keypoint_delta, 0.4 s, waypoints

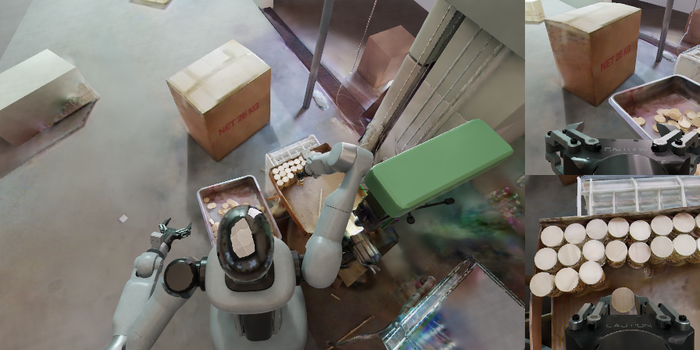R 202 1359 695, -10 96 25, 92 -1 40, 33. L -388 1260 424, 16 58 80, 98 0 -19, 101. Camera 2044, -1 89 46, 100 1 0

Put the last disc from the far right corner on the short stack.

R500509499504501501496501497
